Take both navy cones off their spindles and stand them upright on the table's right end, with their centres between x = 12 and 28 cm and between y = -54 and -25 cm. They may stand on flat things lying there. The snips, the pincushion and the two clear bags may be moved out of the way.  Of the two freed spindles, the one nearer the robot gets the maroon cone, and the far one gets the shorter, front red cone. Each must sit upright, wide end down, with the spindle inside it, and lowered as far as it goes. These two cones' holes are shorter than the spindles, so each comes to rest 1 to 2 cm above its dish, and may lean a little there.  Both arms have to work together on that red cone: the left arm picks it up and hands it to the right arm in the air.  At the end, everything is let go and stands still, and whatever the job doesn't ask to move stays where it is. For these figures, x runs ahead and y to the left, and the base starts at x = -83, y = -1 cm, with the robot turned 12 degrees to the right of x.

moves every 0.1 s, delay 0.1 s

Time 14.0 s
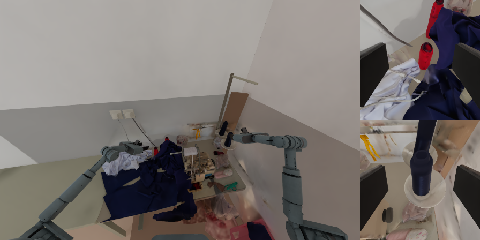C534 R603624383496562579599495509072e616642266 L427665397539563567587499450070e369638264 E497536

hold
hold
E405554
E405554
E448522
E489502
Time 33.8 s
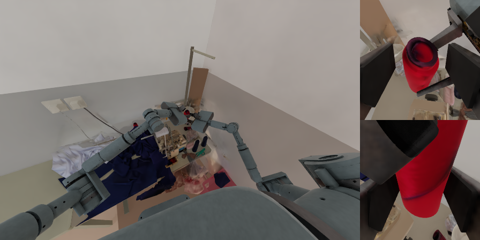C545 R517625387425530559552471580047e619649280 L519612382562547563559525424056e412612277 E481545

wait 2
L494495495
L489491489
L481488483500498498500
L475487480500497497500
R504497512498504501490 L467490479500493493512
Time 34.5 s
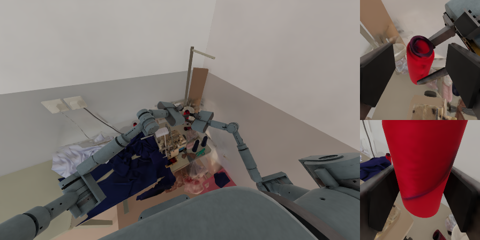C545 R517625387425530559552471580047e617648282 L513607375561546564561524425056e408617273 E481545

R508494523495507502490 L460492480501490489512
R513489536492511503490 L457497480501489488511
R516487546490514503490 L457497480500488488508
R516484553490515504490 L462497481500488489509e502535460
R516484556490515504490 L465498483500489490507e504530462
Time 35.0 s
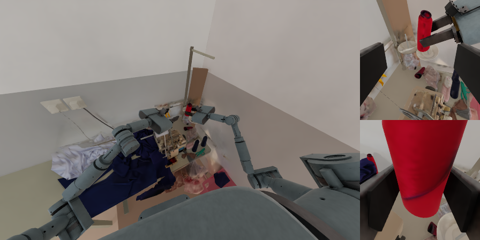C545 R524621407438537569569485571047e607646293 L491603365555532577579511440079e402633257 E481545

R515487557490515504490 L471499486500492491506
R514490557491514504490 L475499488500493492500
R511493557492512503490 L481499491500494494500
R510495557492511503490 L486499493500496495500
R508496550493509503490 L492500496500498498500
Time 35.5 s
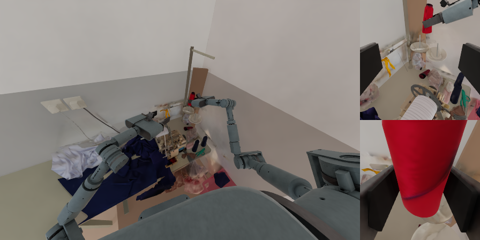C545 R532619437454547575585501552047e594637312 L479602359549525584587500450085e403643245 E481545

R507497544495508502490 L498501499
R504503534496506501490
R502509526497504501490
R500514515 Le494498502
R499516506 Le494498502
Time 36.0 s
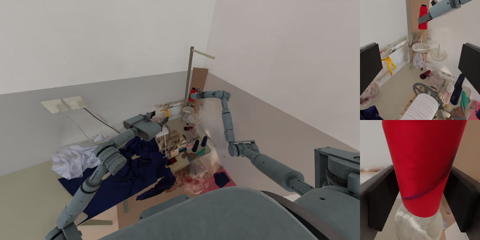C545 R534622454460551576590506543047e587629323 L478602359548525584587499451085e403643243 E481545

R499511502
R500504500
hold
hold
hold
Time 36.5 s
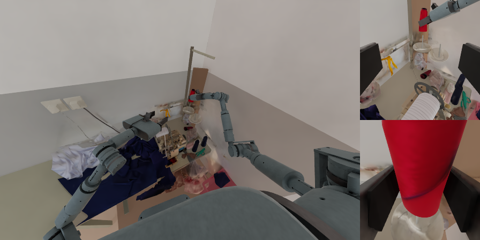C545 R534625454460551576590507543047e587630321 L478602360548525584587499451085e402643243 E481545

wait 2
R499510499500500499490
R497520498499500498490
R497529496
R497533495
R498536494
R498536495
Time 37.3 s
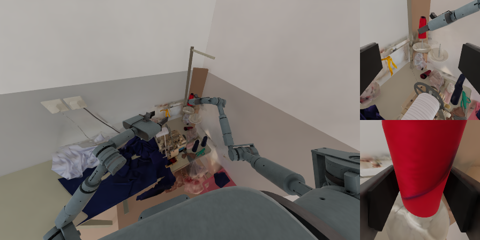C545 R533638453461552576590505543047e587634317 L478602360548525584587499451085e402643243 E481545

R498528496
R499521497
R499514498
R500511499
R500507499
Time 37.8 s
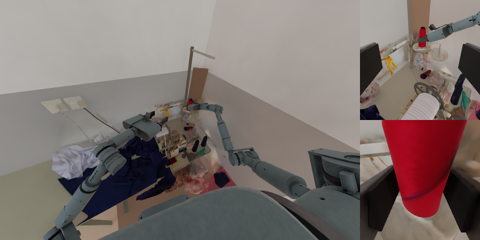C545 R532648452461552576590505543047e588637313 L478602360548525584587499451085e402643243 E481545

R500502500
hold
hold
R500501499500500500518
R500501499500500500518
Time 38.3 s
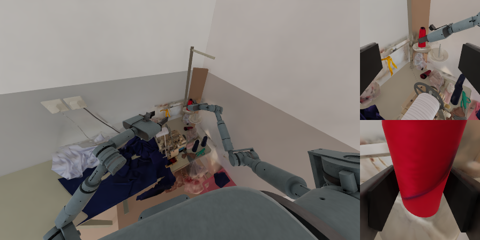C545 R532648452461552576590505543051e588637313 L478602360548525584587499451085e402643243 E481545

R500501500500500500512
hold
hold
hold
R505492489
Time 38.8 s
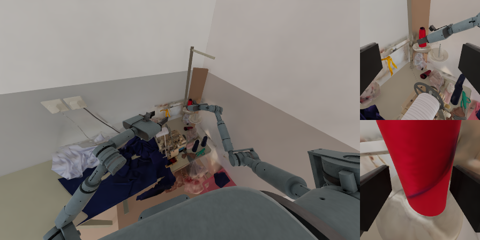C545 R532649451461552576590505543064e589638312 L478602360548525584587499451085e402643243 E481545

R511485479
R521481475497504500500
R529479473494509500500
R534478479491516500500
R539482484487521500500
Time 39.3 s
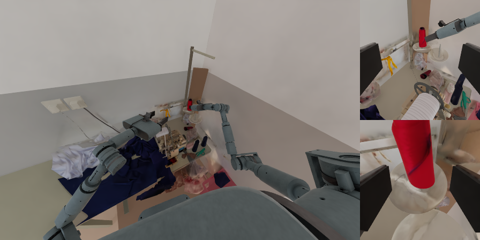C545 R544641438471560574595508530064e589639310 L478602360548525584587499451085e402643243 E481545

R538485488485522501500
R537488490485523502500
R532501494485524505500
R527511497485524507500
R521525499485523509500
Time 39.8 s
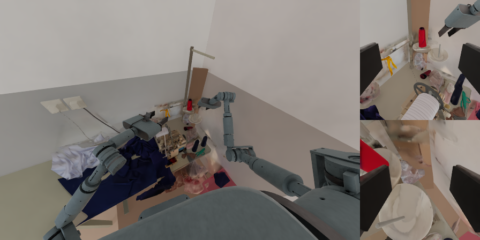C545 R563641433497580560597517482064e582632318 L478602360548525584587499451085e402643243 E481545

R517533503486522511500
R514540504486522511494
R514541505486523511494
R513541505486522512494
R512540505486522512500
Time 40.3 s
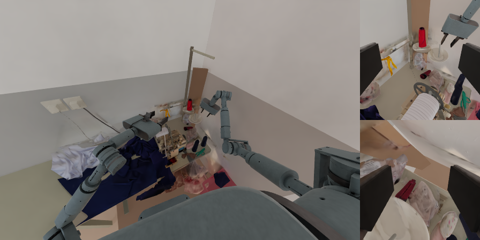C545 R571662435499593537575525439057e578624326 L478602360548525584587499451085e402643243 E481545

R510535504488519510500
R510529503490516509500
R508522502492512507500
R506516503494509505500
R503508502497505503500
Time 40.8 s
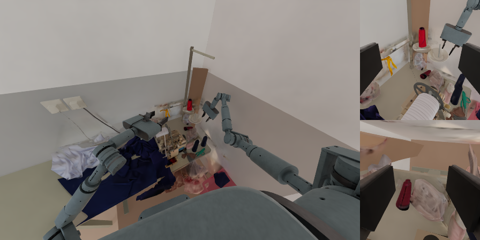C545 R575677436493598520551521417056e580616333 L478602360548525584587499451085e402643243 E481545

R501501501
hold
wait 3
R509500496500501500500 L506500500500501500500 B500501506
R518500493500502500500 L511500501500502500500 B501501511
R522501492500503499500 L513500501500503500500 B502501516
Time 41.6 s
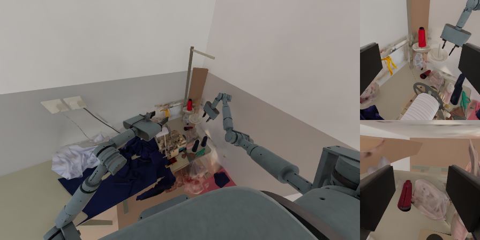C545 R578677435492598520549521416056e581616334 L479602360548525584587499450085e402643243 E481545

R521501491500503499500 L514500501 B502502518
R520501491500503500500 L514500501500503500500 B503502520
R520501491 L514500500500503500500 B503502521
R521501491500503500500 L513499501500503500500 B503502521
R521501491500503500500 L514500500 B503501521
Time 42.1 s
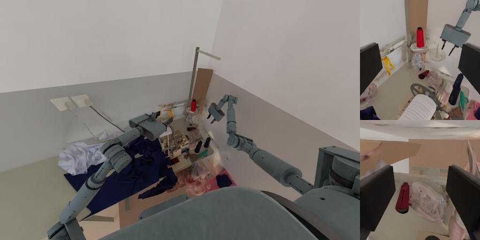C543 R586672437493598520547521414056e586616336 L485598364551525582585498447085e405637249 E481545

R521501490500503500500 L513500500500502500500 B503501521
R521500490 L514500500500503500500 B503501521
R520501490500502500500 L514500500500503501500 B503501521
R520501490500503500500 L514499500500503500500 B503502521
R520501489500503500500 L514499500500503500500 B503502521
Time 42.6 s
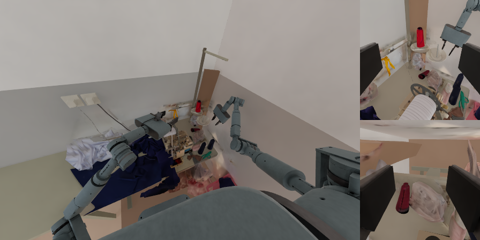C544 R594675425494598521540521411056e585623326 L488600360557525578581498441085e400638249 E481545

R520500489500503500500 L513500500500503500500 B503502521
R520501489500503500500 L513500499 B503501521
R520501489500503499500 L513500499501502500500 B503501520
R520501488 L514499499501503500500 B503501521
R520501488500502500500 L513500499500503501500 B503502521
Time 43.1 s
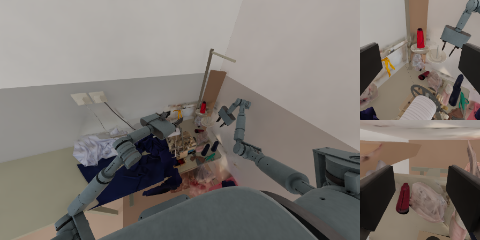C544 R609674422496598521537521410056e597625325 L501599361559525577579498439085e410636251 E481545

R520500488500503500500 L514500499500503501500 B503502521
R519500488500503500500 L514500499500503500500 B503502521
R519501488500503500500 L514500498 B503501521
R519501488 L513499498500502500500 B503501521
R519500488500502500500 L514499498500503500500 B503501521
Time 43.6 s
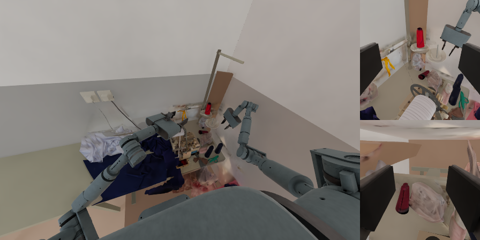C544 R620674416496598521533521408056e601628321 L509598360563525574576498435085e412634253 E481545

R519500487500503500500 L514500499500503500500 B503501521
R519501487500503500500 L514500498500503500500 B503502521
R519501487500503500500 L513500498500503500500 B503502520
R519501487500503500500 L513500498500503500500 B503502520
R518501487500503500500 L514500498501503501500 B503501521
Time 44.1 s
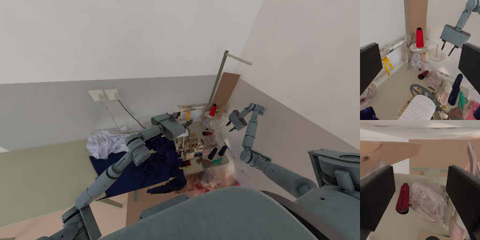C544 R630677408497598522528521406056e607634315 L516602357567525570573498431085e415635253 E481545

R518500486 L514499497 B503501521
R518500486500502500500 L513500497500502500500 B503501521
R519501486500503500500 L514500497500503500500 B503501521
R518501486500503500500 L514500497500503500500 B503501521
R518500485500503499500 L513499497500503500500 B503501521
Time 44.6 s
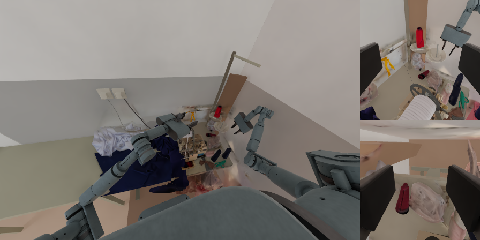C543 R638671406498598522524522405056e611631315 L523596360570525567570499428085e416628259 E481545

R518500485500503499500 L513500497500503500500 B503502521
R517501485499503500500 L513500497 B503502521
R517501485 L513500497500503500500 B503502521
R517500486500502500500 L514499496500503500500 B504501521
R510500491 L507499498e506499500 B503501515
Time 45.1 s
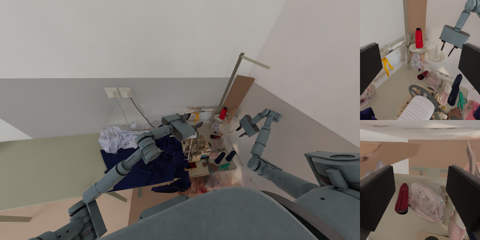C543 R647671399499598521520521404056e615632311 L529596359573525564566499425085e419627261 E481545

R503501497 L503500499 B502501509
L501500500 B502501505
hold
hold
hold
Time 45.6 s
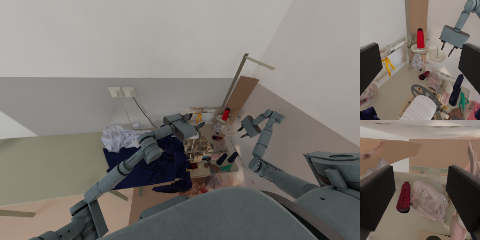C544 R650676392500598521517521404056e616637305 L532600354575524562564499423085e419631259 E481545

hold
R497511506500501501500
R494523512499502502500
R490533515498502502500
R489537518499502502500
R487538517499502503500
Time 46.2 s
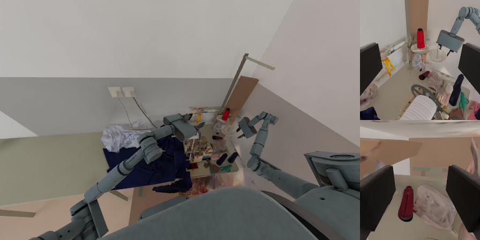C544 R647689400499598521514520403056e613637309 L531601355574524562564499424085e419632260 E481545

R487537516498503504500
R486535515497504504500
R485533514497504504500
R484530512498504505500
R483529510498504506500
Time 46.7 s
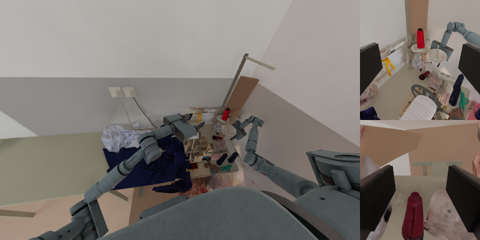C544 R639708408493598517506517402056e610634314 L531601355574524562564499424085e419632260 E481545

R486524508497504505500
R489518507498503503500
R494508504
R498502500
hold
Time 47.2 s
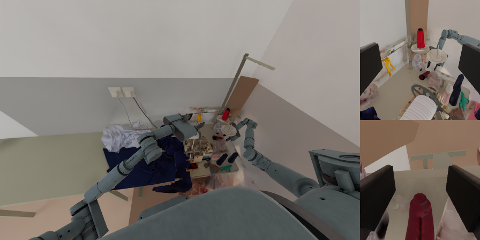C544 R634716410488598514501514401056e610631318 L531601355574524562564499424085e419632260 E481545

hold
hold
R489502501501499504500
R478504502503498508500
R476504501503497509495
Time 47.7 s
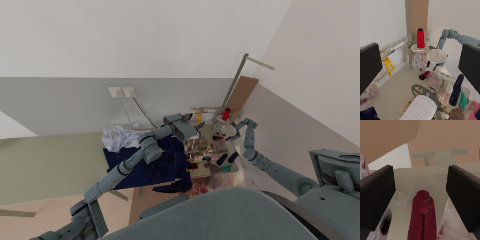C544 R631716411483597517501517402056e610631318 L531601355574524562564499424085e419632260 E481545

R476504500502497510495
R478503500500498510500
R479502499499498511500
R482501500499498510500
R484500500499499509500
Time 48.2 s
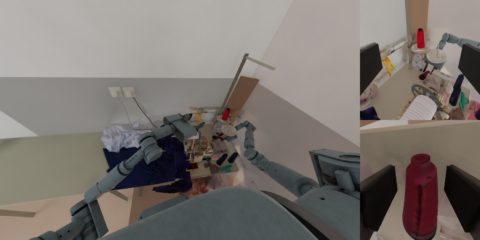C544 R618718410464592515503517402052e611630319 L531601355574524562564499424085e419632260 E481545

R491500500499499505460
R498500501500500501460
R500499501500500500462
R500500499500500500462
R501500500500500500462
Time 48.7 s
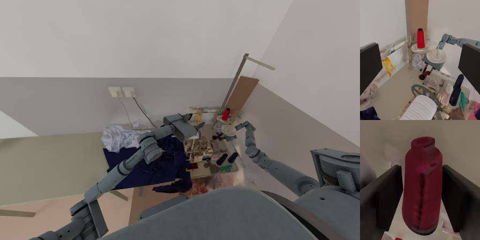C544 R616718410460590514503517401039e613628321 L531601355574524562564499424085e419632260 E481545

hold
hold
hold
hold
R512494500501501494490
R524489500502502489490
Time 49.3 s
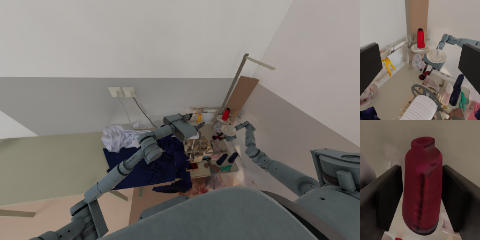C544 R618717411463592515503517402039e612629320 L531601355574524562564499424085e419632260 E481545

R530486501502502486490
R532485500502502485490
R530485498503501487490
R528488494502501489490
R523491492501501491490
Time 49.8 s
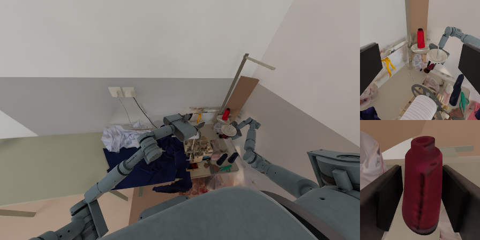C544 R635709410487597521504521402039e610634314 L531601355574524562564499424085e419632260 E481545

R518491492502500493490
R519480486502499493490
R522468481502498492490
R519459471505496492490
R515454462508495493490
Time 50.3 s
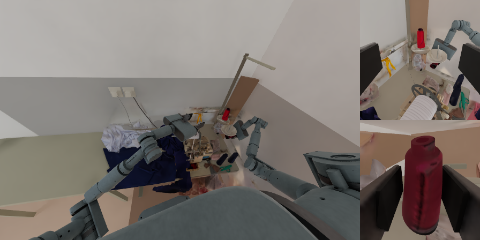C544 R645695401499597526510526404039e610641302 L531601356574524562565499424085e419632260 E481545

R508458453512493495490
R504460449516492496490
R499462451517490493490
R496461457518487490490
R491465469517484487490
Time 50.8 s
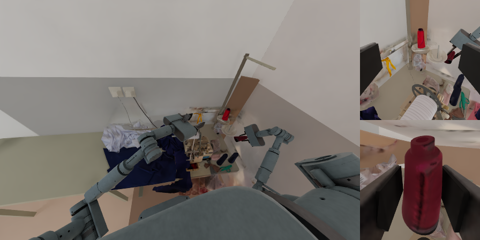C544 R646671379503584554532550420039e610650271 L531601355574524562564499424085e419632260 E481545

R489469479516483484490
R485473488516483482490
R485475493516483482490e502494441
R484476494515483483490e508490443
R485476493514483482490
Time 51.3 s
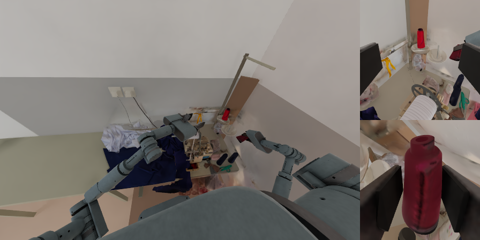C544 R639655374505561579571554454039e610649240 L531601355574524562564499424085e419632260 E481545

R485476493514483482490
R484476494515482482490
R484475495514482482490
R484475495513483482490
R480465500512481482490
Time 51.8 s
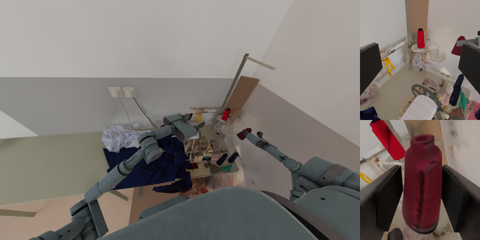C544 R630638371493535594595531495039e621640220 L531601355574524562564499424085e419632260 E481545

R477457504510480482490e556474495
R477453512507483484490
R477456517503485486490
R479468529503489489490
R482481538503492492490
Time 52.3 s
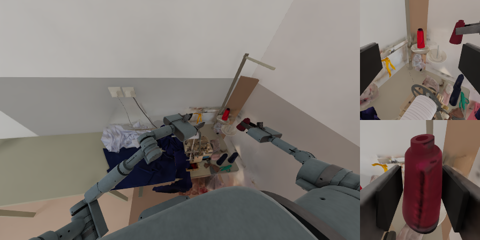C544 R618617379474529592596503526039e643632225 L531601355574524562564499424085e419632260 E481545

R484496536501495496490
R488503532501497497490
R493513520
R498518510
R500513504
